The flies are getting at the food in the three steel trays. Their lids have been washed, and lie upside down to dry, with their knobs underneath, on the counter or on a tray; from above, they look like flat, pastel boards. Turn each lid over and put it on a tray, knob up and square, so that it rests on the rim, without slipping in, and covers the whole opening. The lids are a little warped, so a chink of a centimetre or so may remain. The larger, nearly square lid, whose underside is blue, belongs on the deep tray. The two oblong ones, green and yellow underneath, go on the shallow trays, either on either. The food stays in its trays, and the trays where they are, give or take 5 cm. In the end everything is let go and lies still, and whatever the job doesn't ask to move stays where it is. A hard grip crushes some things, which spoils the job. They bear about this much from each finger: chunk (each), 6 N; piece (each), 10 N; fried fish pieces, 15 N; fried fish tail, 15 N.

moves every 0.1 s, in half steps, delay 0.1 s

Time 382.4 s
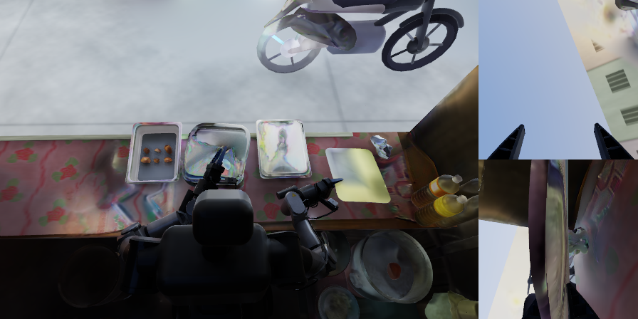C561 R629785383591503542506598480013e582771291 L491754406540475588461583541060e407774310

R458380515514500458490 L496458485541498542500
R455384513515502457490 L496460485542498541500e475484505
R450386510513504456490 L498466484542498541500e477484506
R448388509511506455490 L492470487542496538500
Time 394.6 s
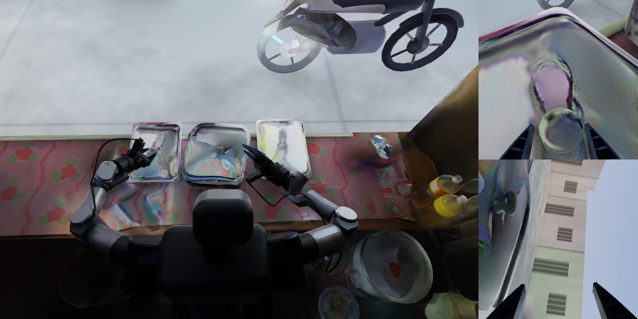C561 R513769414426504567486401491060e599741316 L399800427543552574585503448044e377739316

L502510494
L501508496
L499506497
hold
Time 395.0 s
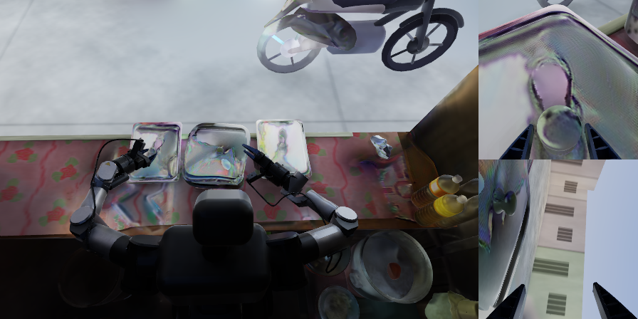C561 R513769414426504567486401491060e599741316 L399801427543553573585503448044e377738316

hold
hold
L495486489500500500516
L490472479500500500516
L477442470502500501509
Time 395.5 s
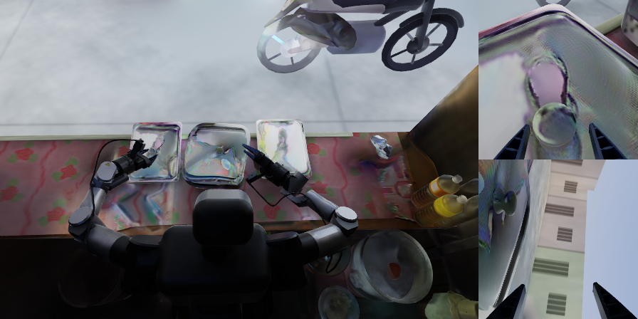C561 R513769414426504567486401491060e599741316 L399799424544553573585503447058e375735313

L474420463
L470394463
L472382462
L481412475
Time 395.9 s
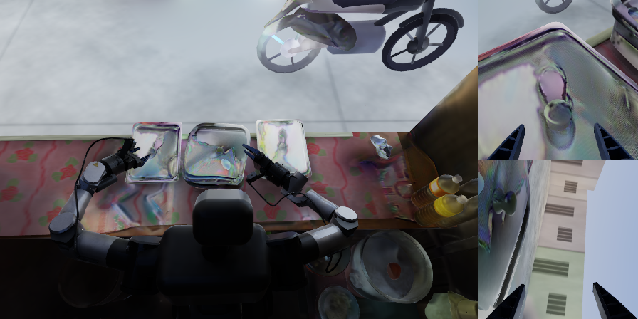C561 R513769414426504567486401491060e599741316 L393779416544553573585503447060e369723305

L490450486
L498480492
L498490499
hold
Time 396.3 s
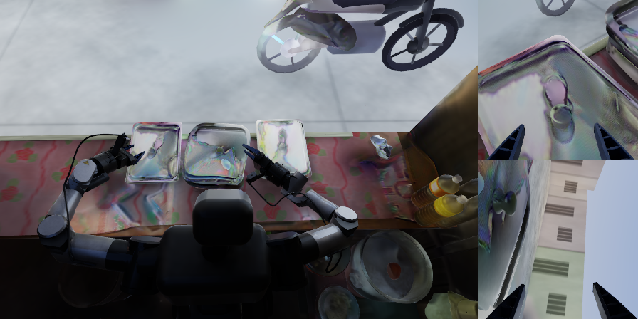C561 R513769414426504567486401491060e599741316 L392773414543553573585504447060e367716301

L499496502
L501494503
L501494503
L501496503
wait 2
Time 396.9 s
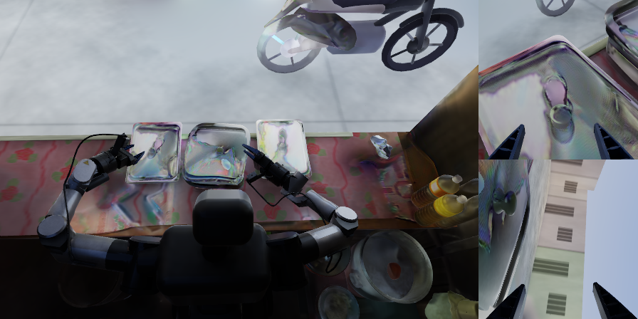C561 R513769414426504567486401491060e599741316 L392773414544553573585504447060e367716301

hold
hold
hold
hold
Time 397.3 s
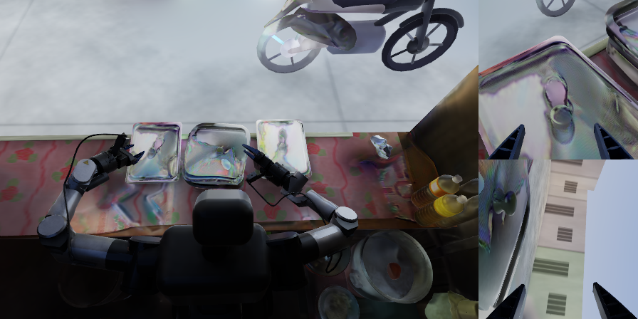C561 R513769414426504567486401491060e599741316 L392772414543553573585504447060e367716301

hold
hold
hold
hold
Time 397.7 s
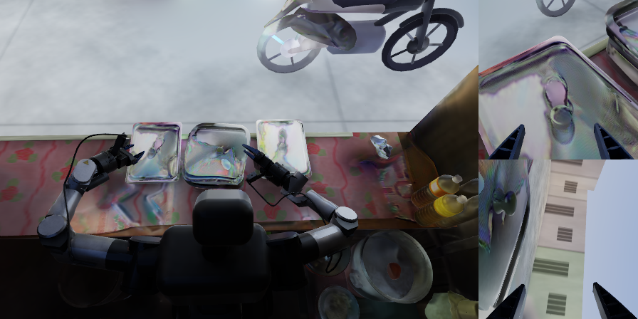C561 R513769414426504567486401491060e599741316 L392772414544552573585504447060e367716301

hold
hold
hold
hold
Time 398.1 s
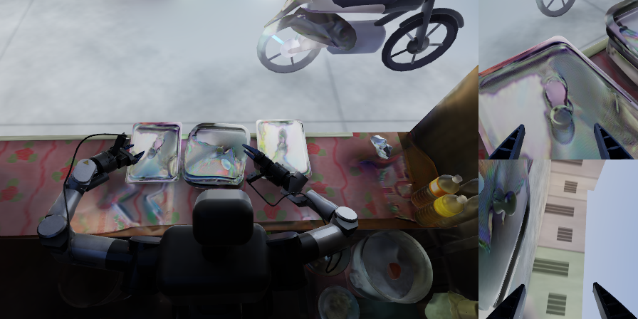C561 R513769414426504567486401491060e599741316 L392772414544552573585504447060e367716301

done
